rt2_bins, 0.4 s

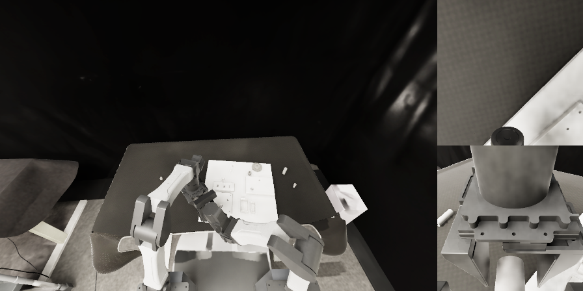R 309 108 69, 76 53 -38, 58 -82 0, 30. L 337 122 75, 8 5 -100, 57 -82 1, 55. Camera -58 20 865, 70 0 -72, -2 -100 -2

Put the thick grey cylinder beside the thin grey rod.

0 128 128 128 128 128 128 255 128 128 128 128 128 128 67
